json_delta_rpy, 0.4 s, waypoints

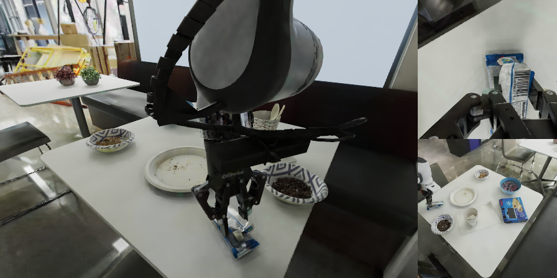R 393 236 37, -24 12 -96, 49 87 -1, 36. Camera 268 471 345, 55 -70 -45, -79 -62 0

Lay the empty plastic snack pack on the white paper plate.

{"arm": {"position": {"x": 0.8, "y": 0.0, "z": 3.5}, "rotation": {"roll": 0.2, "pitch": -0.2, "yaw": 0.0}, "grip": 0.00}}
